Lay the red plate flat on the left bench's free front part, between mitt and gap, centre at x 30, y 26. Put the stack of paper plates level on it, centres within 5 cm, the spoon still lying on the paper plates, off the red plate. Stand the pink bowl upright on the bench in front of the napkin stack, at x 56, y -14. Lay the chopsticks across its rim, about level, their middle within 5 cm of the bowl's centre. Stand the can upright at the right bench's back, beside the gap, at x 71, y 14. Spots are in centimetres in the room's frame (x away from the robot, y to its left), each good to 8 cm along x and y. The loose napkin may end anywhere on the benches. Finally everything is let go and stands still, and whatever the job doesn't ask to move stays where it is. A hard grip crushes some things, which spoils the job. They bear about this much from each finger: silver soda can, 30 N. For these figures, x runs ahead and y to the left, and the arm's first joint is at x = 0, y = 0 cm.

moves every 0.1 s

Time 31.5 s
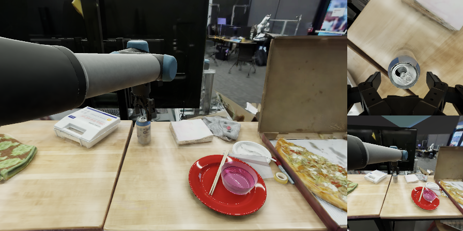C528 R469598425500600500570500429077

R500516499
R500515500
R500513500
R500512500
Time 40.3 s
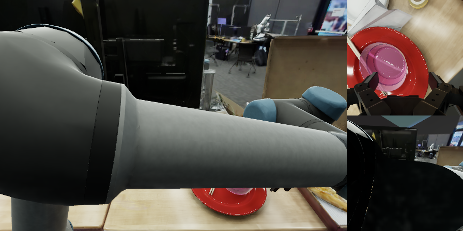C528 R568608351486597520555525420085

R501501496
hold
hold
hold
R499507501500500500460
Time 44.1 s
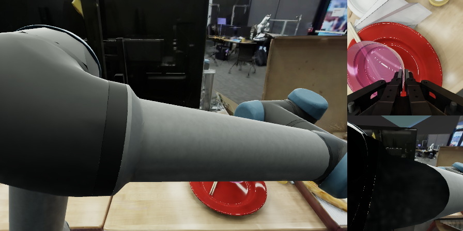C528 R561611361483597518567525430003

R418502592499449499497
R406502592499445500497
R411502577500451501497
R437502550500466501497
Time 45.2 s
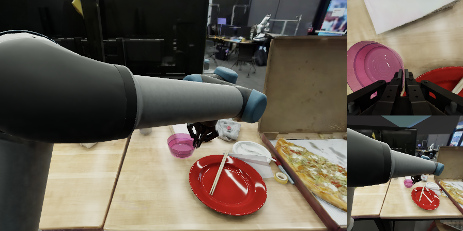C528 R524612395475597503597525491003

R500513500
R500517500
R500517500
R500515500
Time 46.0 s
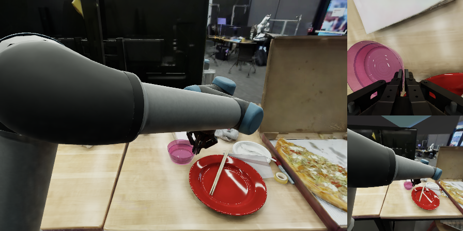C528 R525619395476597503597525491003

R500506500
R500505500
R499503500500500501517
R499503500500500501517
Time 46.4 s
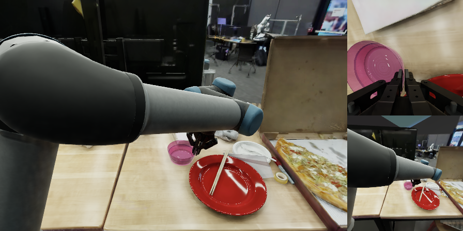C528 R525621395475597503596525491010

R499503499499500501516
R500502499
hold
hold
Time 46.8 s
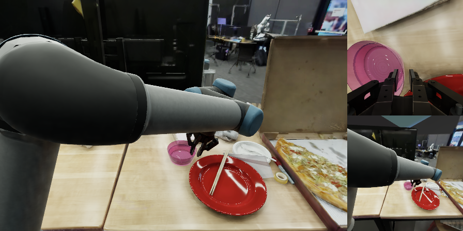C528 R524621395475597502596525491020

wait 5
R504484500
R508469500
R507463500501500499508
R504469500501500499508
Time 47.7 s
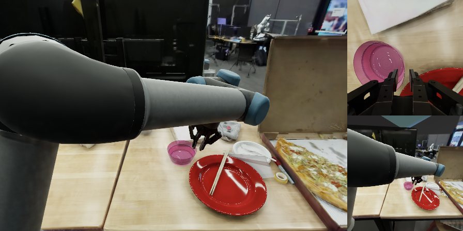C528 R526613395474597502596526491021

R501482499501500499507
R501491499
R500497499
R500496500
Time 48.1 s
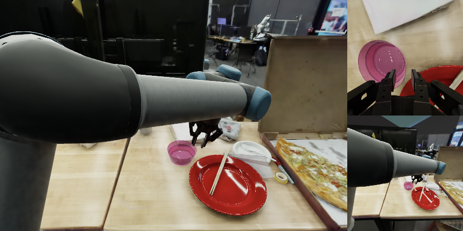C528 R526610395475597502596525491028

R500497500
R500498500
hold
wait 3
R505501496500502498500
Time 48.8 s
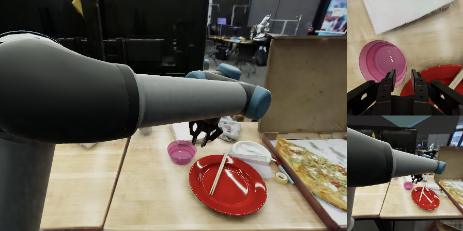C528 R527609395475597503596525491028

R517503485500508494500
R532506471501516488500
R541507460502522484500
R541507455503524483500
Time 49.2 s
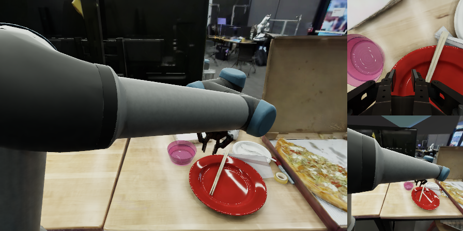C528 R538611384491599508595511472028

R534504458502522485500
R522502470502516489500
R510501486501507495500
R502501496
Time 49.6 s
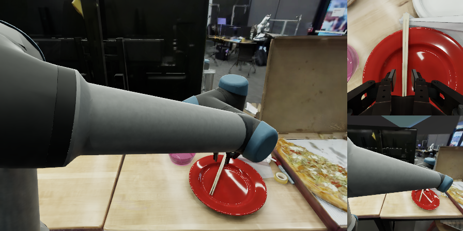C528 R545612375505599511590500456028

hold
hold
hold
R501507501
R502513501499501500500
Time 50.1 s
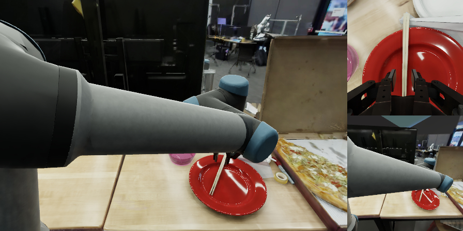C528 R545612375505599511590500456028

R503517502
R502518502500502500500
R502518503
R501513502
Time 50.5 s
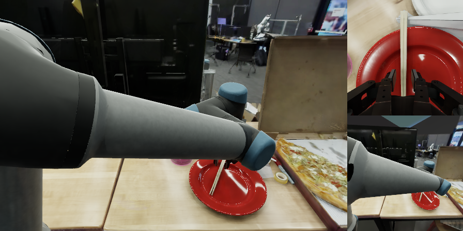C528 R546618375506599511589500454028

R501513502
R500514502
R500516502
R500513502
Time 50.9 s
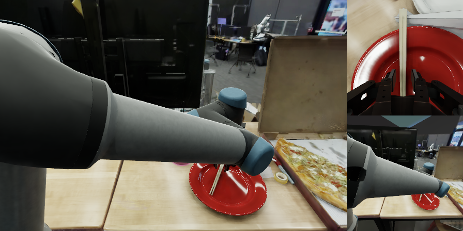C528 R547621376506599511589500454028

R499511501
R499509501
R499507501
R499505501
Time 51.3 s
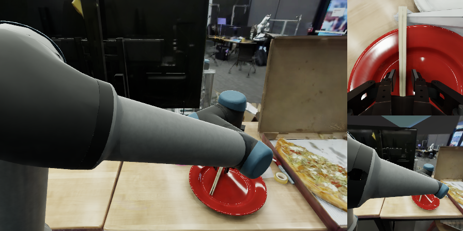C528 R547624376506599511589500454028

R499504501500500500472
R499504501500500500472
R499503501500500500475
R499503501499500501490
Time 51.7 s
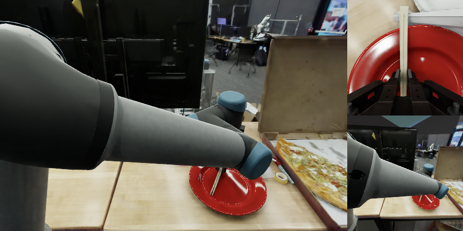C528 R547624376506599511589500454011

R499503501499500501489
R499503501500500500489
R499503500
R499503500
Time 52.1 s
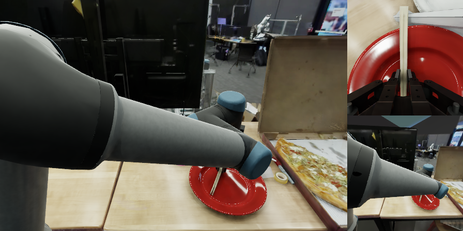C528 R547624376506599511589499454011

R498503500
R498503500
R499490500
R499478500
R499467500
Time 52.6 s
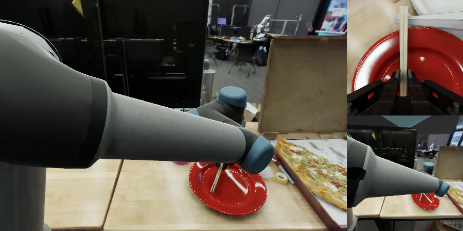C528 R547619376506599511589500454011

R499466500
R499477500
R500490501
hold
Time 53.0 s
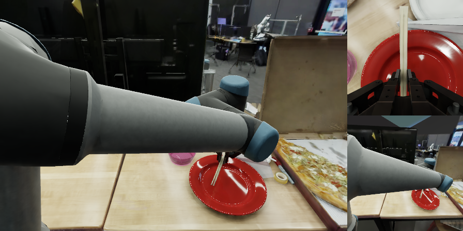C528 R547613376506599511589500454011

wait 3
R493499506499501501490
R473499520498503502490
R448499536496506504490
R428499546494508504490
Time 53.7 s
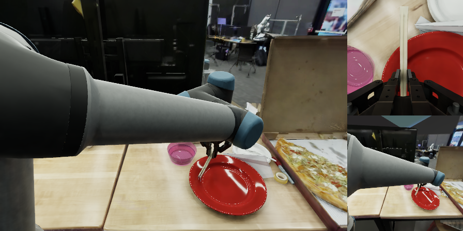C528 R538612382504600508587501451011

R421498544493509504490
R428499536493508503490
R450500522495505502490
R477501510498502500490
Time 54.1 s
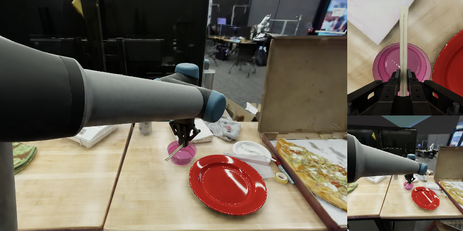C528 R511611397500600500582500442011

R495501502
hold
hold
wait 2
R501507499
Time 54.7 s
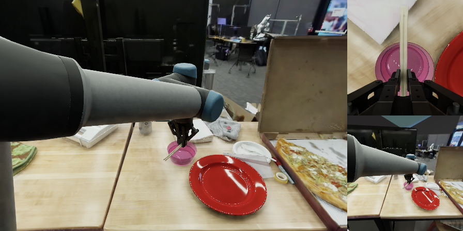C528 R511612397500600500582500442011

R501513499
R501511499
R501507499
R501505499
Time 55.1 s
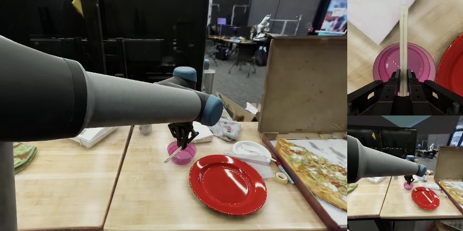C528 R511614397500600500582500442011

R501507499
R501507500
R501506500
R500504499
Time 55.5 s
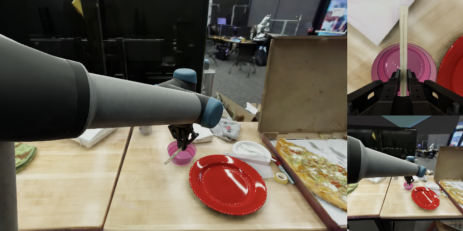C528 R511616397500600500582500442011

R500503499499501501514
R500503499499501501509
R500502500500500500509
hold
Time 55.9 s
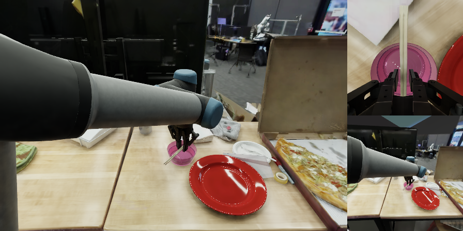C528 R511617397500600500581500442020

hold
hold
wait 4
R501484500
R501467500
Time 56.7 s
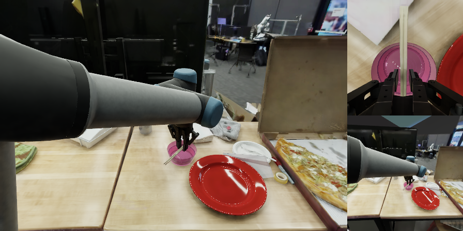C528 R511614397500600500581500442020

R500454500
R500453500
R500453500
R500453500
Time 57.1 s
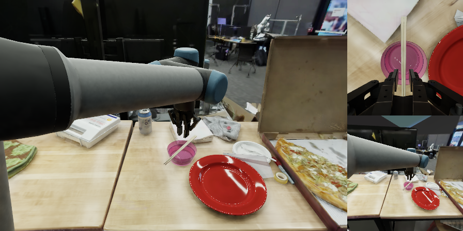C528 R511597397500600500581500442020

R500469500
R500486500
hold
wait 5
R503501498500500502500
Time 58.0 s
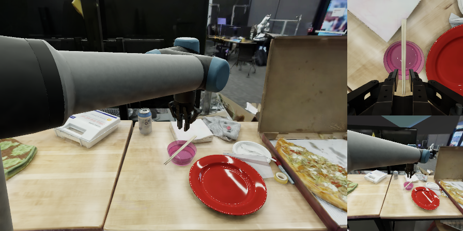C528 R511592397500600500581500442020

R512507492499500506500
R525516484498499511500
R538525474499499517500
R548530466501499522500
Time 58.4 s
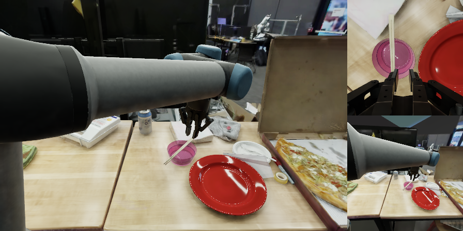C528 R521597390485599499581512443020

R554531458504500527500
R558531452509501528500
R561528446514504529500
R563525442518507527500
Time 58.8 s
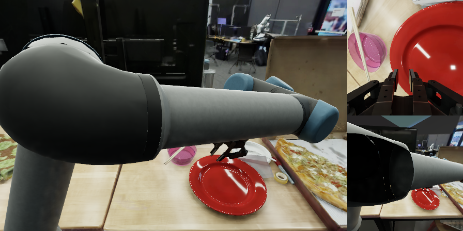C528 R542607371452587512569546445020

R563520440521509525500
R561517439524512521500
R557513441525514517500
R552510444523514513500
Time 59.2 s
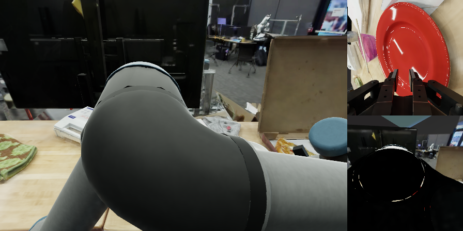C528 R564612349436564544546577455020

R544508451519513509500
R534507460515511506500
R521505475509508503500
R509504489504503501500
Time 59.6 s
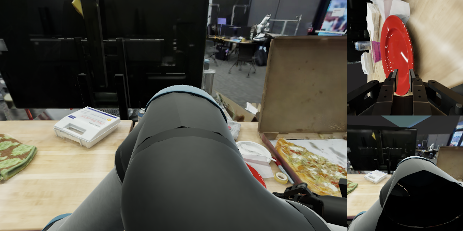C528 R576614336439551561536586464020

R502503498
R500503500
R501502501
R501502501
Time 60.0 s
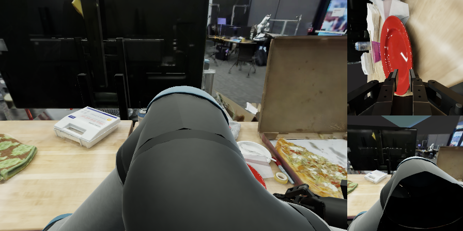C528 R576614336439550562536586464020

R500502500
hold
hold
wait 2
R498505503
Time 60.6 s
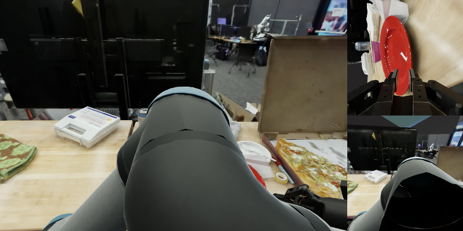C528 R576615336439550562536586464020

R496510505
R494514507
R494514507
R493514507
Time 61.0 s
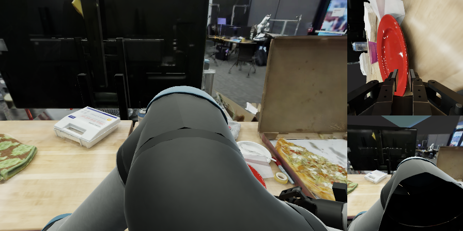C528 R574619338439550561536586464020

R493514507
R494512506
R493507508
R491503509
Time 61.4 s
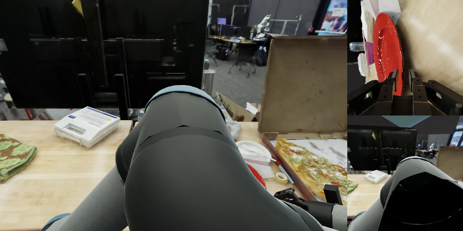C528 R572623340439550561535587464020

R491501510
R492499508
R495498506
R495498505
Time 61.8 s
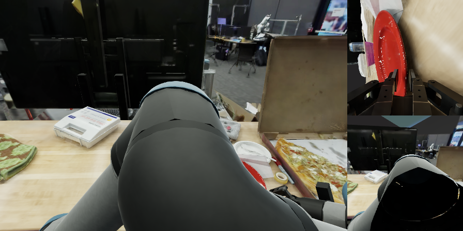C528 R569624343439550561535587464020

R497498503
R497498503
R499497501500500500480
R500497501500500500480
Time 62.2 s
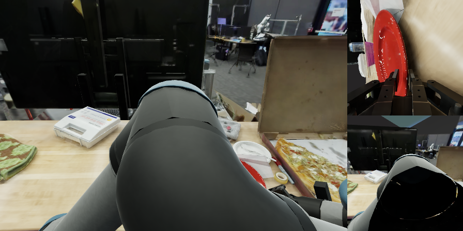C528 R568624343439550561535587464013

R500497501500500500482
R500498501500500499492
R500499500500500500491
R500499500500500500491
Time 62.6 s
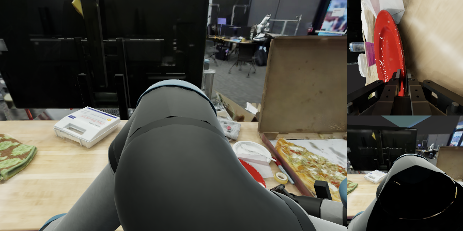C528 R568623343439550561535587464008

hold
hold
hold
hold
R501491499504500504492
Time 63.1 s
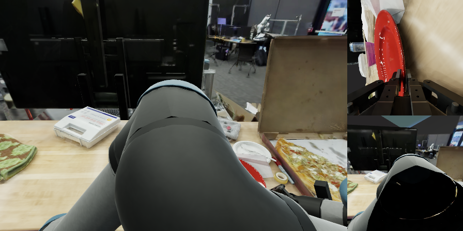C528 R568623343439549562535587465008

R503481497509500508492
R503471497510500509493
R502468498507500507494
R501465500505500506494
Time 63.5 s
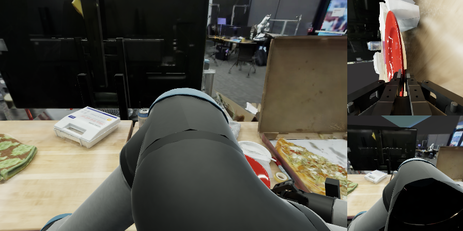C528 R569612343434537566526593474005

R501465500506501506494
R501478499504501504494
R501492499
hold
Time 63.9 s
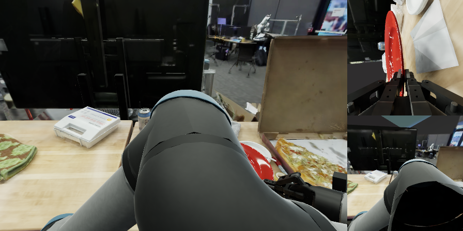C528 R569605343433532568522595478005

hold
hold
hold
hold
R494500504500499501494
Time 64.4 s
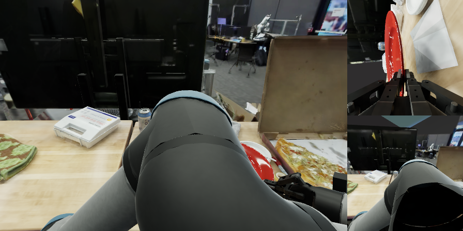C528 R569605343433531568522595478005

R477500516500496501494
R452500532500491500494
R424500546500487499494
R400501552500483499494
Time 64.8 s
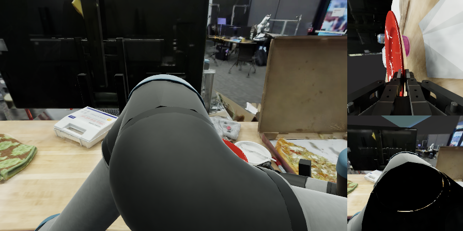C528 R555606353427531561523595480005

R378503550500480500494
R362505542500478500494
R350508529500477500494
R346510514500477499494
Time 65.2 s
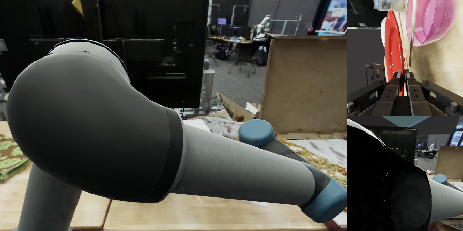C528 R499609369412530537528595487005

R349513498501477499494
R359514483501478499495
R375515473500480500494
R397513468500484500495
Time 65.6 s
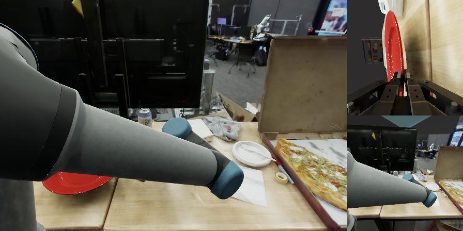C528 R450615364406530513530595496005

R423511471500488500494
R453507480501492499495
R479503490500496499494
R494501497
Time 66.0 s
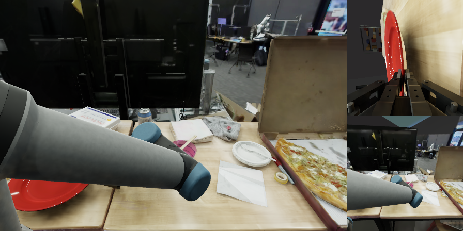C528 R433617358405531504531595499005

hold
hold
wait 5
R499505499500500494494
R499511499500500488494
